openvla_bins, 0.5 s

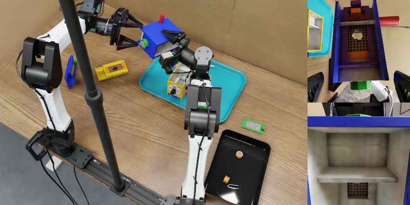R 29 -226 1109, -79 -58 20, 23 -58 -78, 70. L -60 -242 1094, 97 20 13, 23 -55 -80, 88. Camera 1067, -1 -56 -83

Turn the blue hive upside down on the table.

128 128 128 128 128 128 81 152 133 132 127 127 128 254
